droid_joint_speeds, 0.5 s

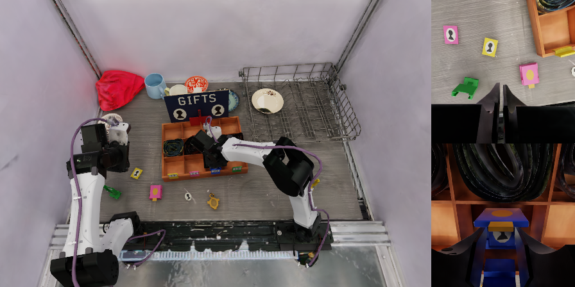R joints 52 116 79 -34 20 43, 279 14 34, 45 5 -89, 12 -99 0, 33. L joints 8 53 55 -59 10 16, 208 317 193, 56 -8 -82, -16 -99 -1, 0. Camera -167 -5 978, 50 1 -87, -1 -100 -2

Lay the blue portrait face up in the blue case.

[0.00, -0.01, -0.02, 0.03, 0.00, -0.02, 0.43, 0.00, 0.00, 0.00, 0.00, 0.00, 0.00, 1.00]
